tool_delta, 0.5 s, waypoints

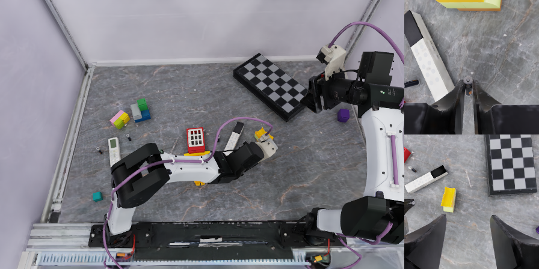R 291 658 500, -49 57 66, 81 1 58, 55. L 115 902 421, 41 66 63, 57 35 -74, 9. Camera 955, -3 87 49, 100 3 0

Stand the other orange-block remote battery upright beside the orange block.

R500500500500500500501 L541467502534537454491
